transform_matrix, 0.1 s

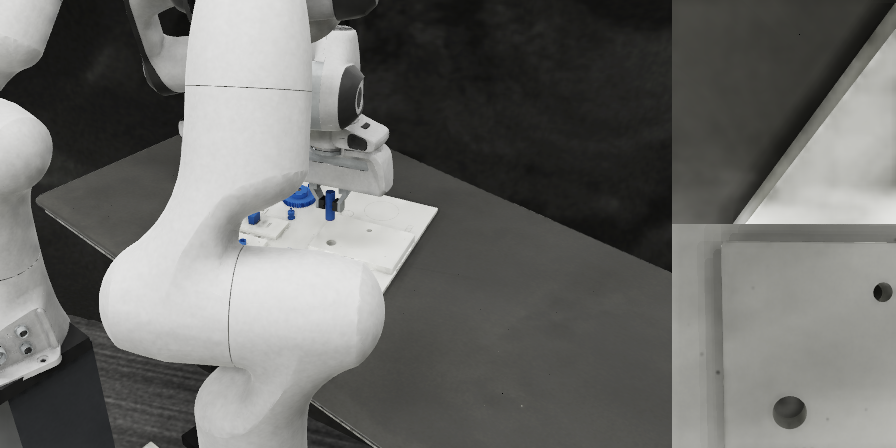R 462 59 100, -10 -8 -99, 29 -96 4, 15. L 498 322 20, -36 -39 -85, 73 -68 1, 0. Camera -382 -705 840, 62 55 -57, 66 -75 0
right matrix: 0.951 0.291 -0.101 0.462 0.285 -0.956 -0.076 0.059 -0.119 0.044 -0.992 0.100; gripper: 0.015
left matrix: 0.582 0.730 -0.358 0.498 0.614 -0.684 -0.395 0.322 -0.533 0.010 -0.846 0.020; gripper: 0.000

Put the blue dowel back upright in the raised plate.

right matrix: 0.951 0.291 -0.101 0.467 0.286 -0.956 -0.064 0.062 -0.115 0.032 -0.993 0.075; gripper: 0.000
left matrix: 0.583 0.729 -0.359 0.497 0.617 -0.685 -0.387 0.323 -0.528 0.004 -0.849 0.002
